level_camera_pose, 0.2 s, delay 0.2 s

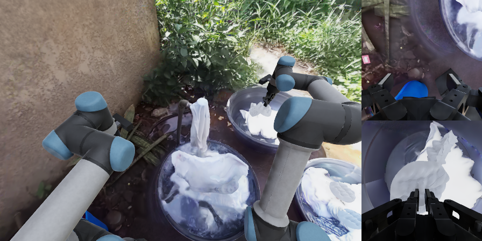R 519 747 789, 0 100 0, 81 0 59, 10. L -270 609 354, 0 100 -4, 79 -2 -61, 85. Camera 1026, -2 75 66, 100 3 0
R630687447500600500581500559010 L432652339500600496579498439085

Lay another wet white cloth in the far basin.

R657710458500600500587500549000
